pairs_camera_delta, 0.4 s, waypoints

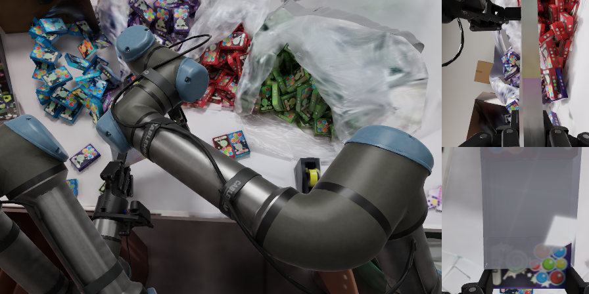R -96 -54 992, 21 48 85, -34 -78 53, 70. L -249 28 983, 10 -87 48, 21 49 85, 23. Camera 1023, 0 -43 -90

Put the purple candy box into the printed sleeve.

R: position x=+7 y=-4 z=+0 grip=+18 | L: position x=+0 y=+0 z=+0 rotation rx=+0.1 ry=-0.1 rz=+0.0 grip=-23
